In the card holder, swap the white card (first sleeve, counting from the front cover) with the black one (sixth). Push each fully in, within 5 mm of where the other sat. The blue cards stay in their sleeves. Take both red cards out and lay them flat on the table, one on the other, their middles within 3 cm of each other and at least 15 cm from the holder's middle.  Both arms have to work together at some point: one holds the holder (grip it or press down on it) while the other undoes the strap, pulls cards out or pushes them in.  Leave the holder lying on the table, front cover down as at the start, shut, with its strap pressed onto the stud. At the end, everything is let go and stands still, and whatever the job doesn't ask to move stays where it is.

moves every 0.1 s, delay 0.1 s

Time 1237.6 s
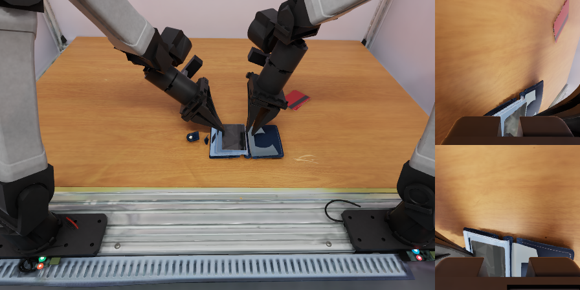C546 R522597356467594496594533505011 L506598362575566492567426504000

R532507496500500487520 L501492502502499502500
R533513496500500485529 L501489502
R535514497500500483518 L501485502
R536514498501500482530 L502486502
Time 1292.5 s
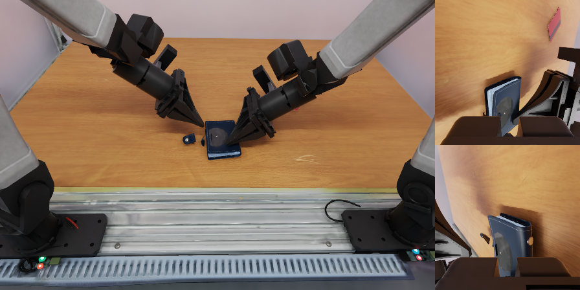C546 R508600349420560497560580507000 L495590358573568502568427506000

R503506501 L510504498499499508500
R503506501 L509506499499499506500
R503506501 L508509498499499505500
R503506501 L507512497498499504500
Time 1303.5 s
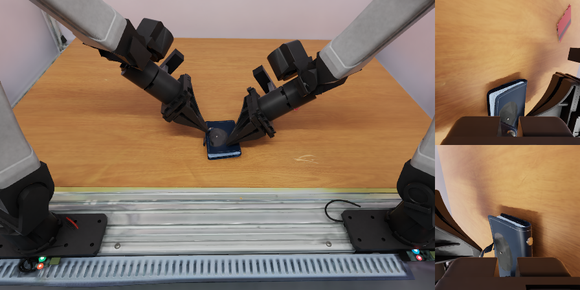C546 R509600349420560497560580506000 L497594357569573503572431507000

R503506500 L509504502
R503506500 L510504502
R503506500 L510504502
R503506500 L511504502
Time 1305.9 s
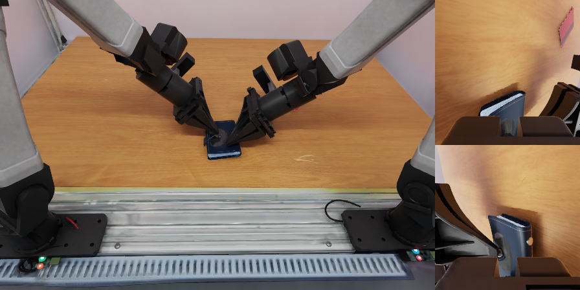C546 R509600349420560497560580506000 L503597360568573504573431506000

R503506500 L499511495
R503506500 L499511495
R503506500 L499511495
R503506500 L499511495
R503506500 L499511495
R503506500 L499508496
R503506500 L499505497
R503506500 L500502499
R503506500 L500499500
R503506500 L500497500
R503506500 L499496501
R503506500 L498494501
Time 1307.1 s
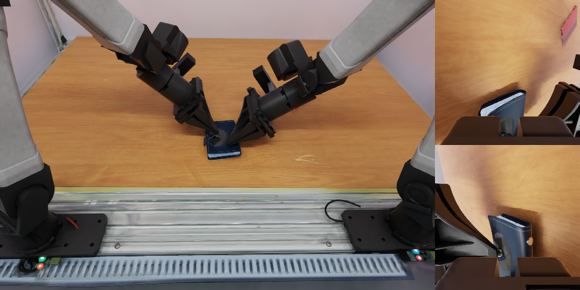C546 R509600349420560497560580506000 L503597359567574502573433508000

R503506500 L498493501
R503506500 L499492502
R503506500 L500492503
R503506500 L500492504503500499500
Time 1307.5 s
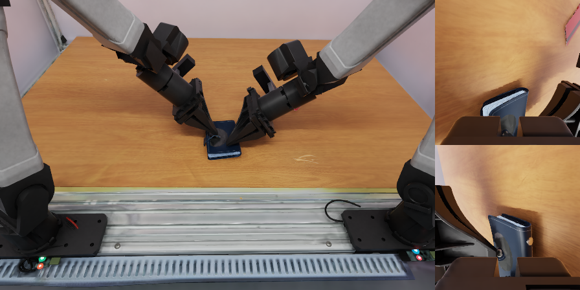C546 R509600349420560497560580506000 L502597358567575500574434509000

R503506500 L500492504503500499500
R503506500 L500492504
R503506500 L500492504
R503506500 L500492504
R503506500 L500494503
R503506500 L499497502
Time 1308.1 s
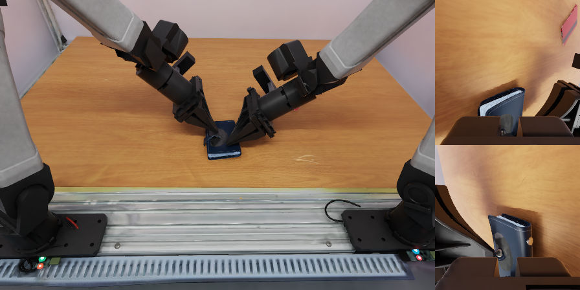C546 R509600349420560497560580506000 L502596359567574501574433508000

R503506500
R503506500
R503506500
R503506500
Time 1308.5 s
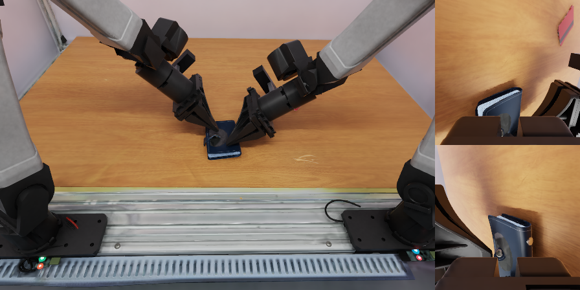C546 R509600349420560497560580506000 L502595359567574502574433507000

R503506500
R503506500
R503506500 L494494499499500501500
R503506500 L488486499499500503500
R501502500 L485479502501500503500
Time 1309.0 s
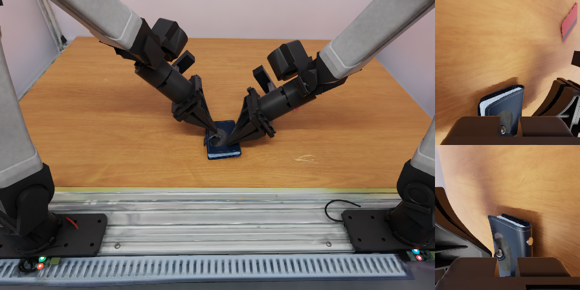C546 R509600349420560497560580506000 L501595357566575500575435509000

R500499500 L485476507504500502500
R501495500 L476479509504500502500
R501490501 L467485508503500502500
R501489501 L468490509503500502500
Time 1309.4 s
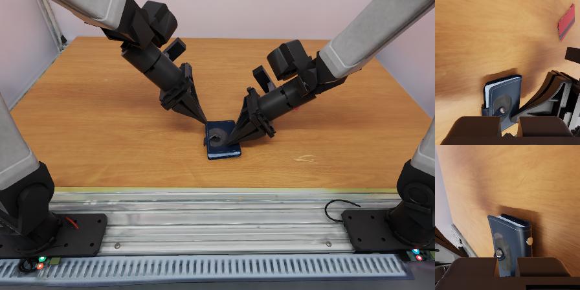C546 R509600349421561497561579506000 L494588357563578499578438510000

R502485501 L468489508503501501500
R501480502 L466487507503502501500
R500479503503499503500 L470488507503502500500
R496478506507493502514 L470487508504503499500
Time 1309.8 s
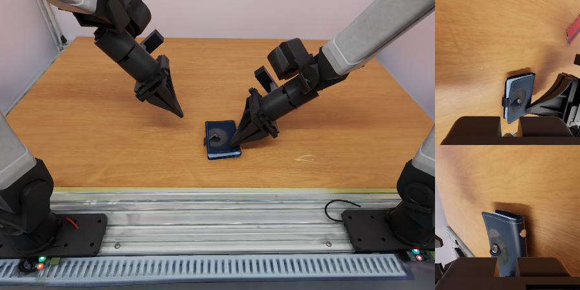C546 R510600348424565496565576503000 L482584359559581500580441512000

R494478507510488501507 L468486507503504499500
R492478509512486501506 L470487507503503499500
R492480510514483501500 L469487508505503499500
R487476513515481503508 L467486507504503499500
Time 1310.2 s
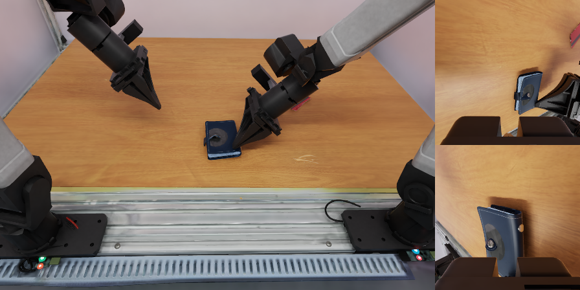C546 R512600347430571491571570508001 L471580360557582499581443512000

R485476514515482504507 L470488506504503499500
R484476514515481505507 L469488509505503500500
R484476514514481504505 L466489507503503500500
R484476513513482505500 L469491507503503500500
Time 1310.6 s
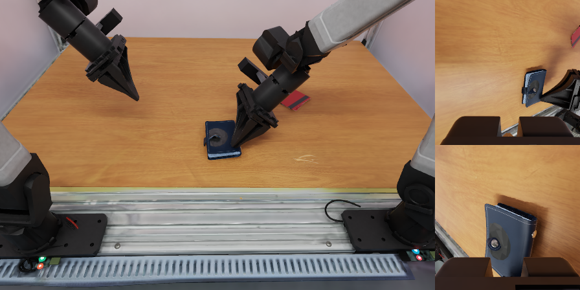C546 R512599348436576486572565523006 L461576361556583500582444511000

R484475514514482505500 L467494509503503501500
R484475513513482505500 L467496507501503502500
R483476513512483505500 L467498507
R483477513510488507500 L477503506
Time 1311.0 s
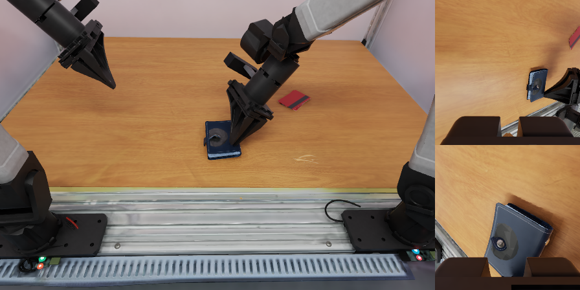C546 R511598349445581481570558542009 L449570362555583502583445509000

R484477512511485506507 L488507504
R484476511511482504507 L496508502
R481476513513478503507 L498508501
R480476515515476503500 L498508501497500500500
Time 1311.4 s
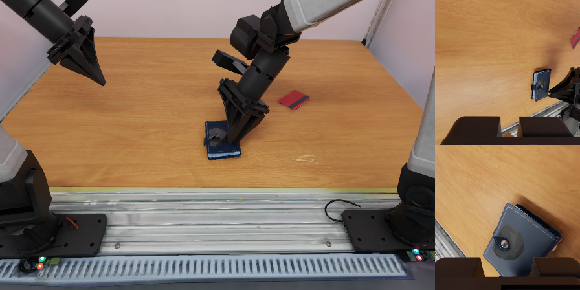C546 R511597350452585478566551555015 L445569363554584503584446506000

R481476515515476503506 L498507501497500500500
R481477515515476503505 L498506501
R481478515515476503507 L499503501
R481479515515475502505
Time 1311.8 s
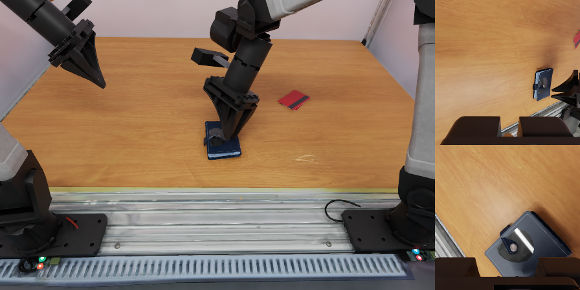C546 R509595352465591477554540574021 L445571363554584501584446507000

R482479514514475502506
R481479514514476502500
R481480514513476502506
R481480513513476502505
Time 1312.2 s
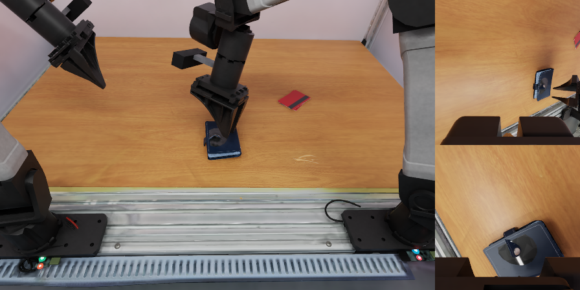C546 R508593353479596480536527590027 L445571363554584501584446507000

R481480513513477501507
R481480512512477501505
R481480512512477501506
R481481512512477501500
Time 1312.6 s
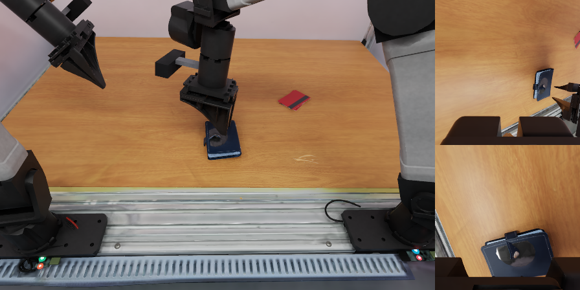C546 R506592355491599487514514598033 L445571363554584501584446507000

R482481511511477501507
R482481511511477501505
R483483509507484503500
R484484507504490506500
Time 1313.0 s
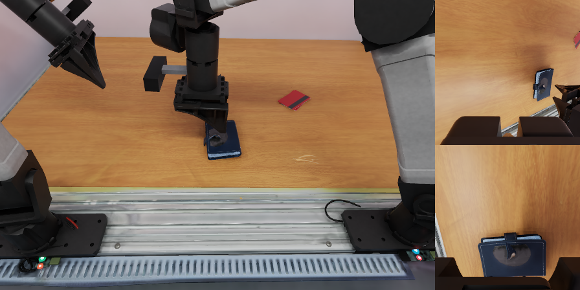C546 R504590357501600497491503600039 L445571363554584501584446507000

R485485505501496508500
R485485503500498508500
R484485502499499509500
R483485501499499509500
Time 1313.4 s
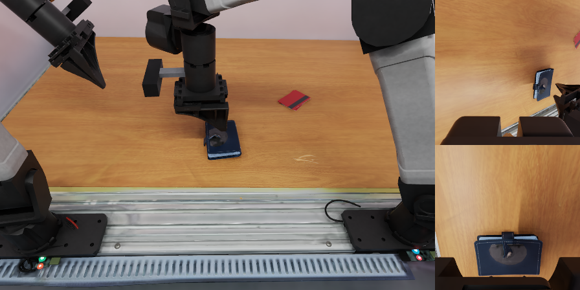C546 R504590358503600500486500599039 L445571363554584501584446507000

R486488500498500508500
R491491498498500506500
R495494497498500504500
R497495498
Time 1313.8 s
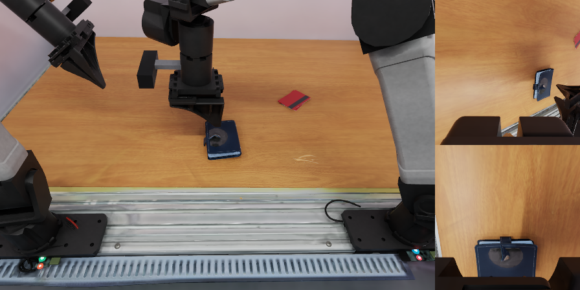C546 R501588359499600500485500599039 L445571363554584501584446507000

R498495500
R499495501
R500496501
R500497501
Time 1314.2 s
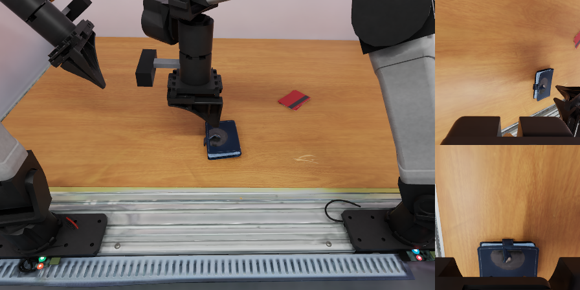C546 R500587358497600498485501599039 L445571363554584501584446507000

R500497501
R500497500
R501497500
R501497501
R501497500
R501498500
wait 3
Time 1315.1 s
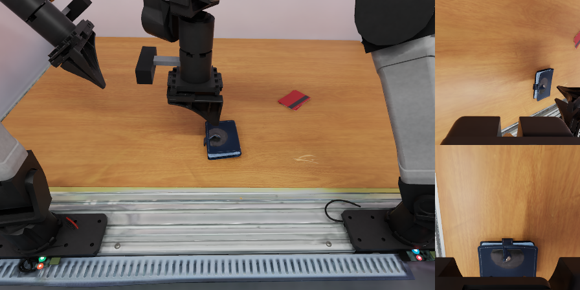C546 R500586358496600499485501599039 L445571363554584501584446507000

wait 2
R489510499
R478519498500500498500
R476521498
R482533496499500496500
R491539496498501495500
R495539500498502496500
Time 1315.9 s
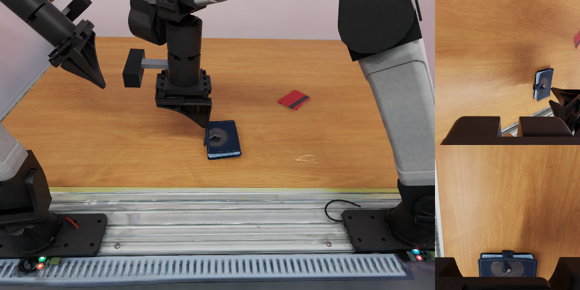C546 R493588358494600500483499599039 L445571363554584501584446507000

R499539499498502495500
R503535497498502494500
R506536495497502493500
R506536495497501494500
